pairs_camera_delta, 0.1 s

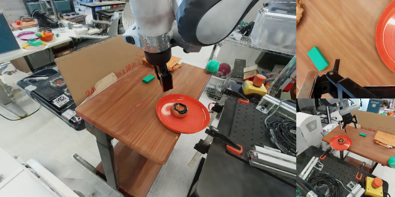R 49 -62 523, 16 51 84, 26 80 -54, 87. Camera 366, 7 -76 -65

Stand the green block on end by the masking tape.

position x=-37 y=-28 z=+34 rotation rx=+5.7 ry=-4.4 rz=-21.3 grip=+1
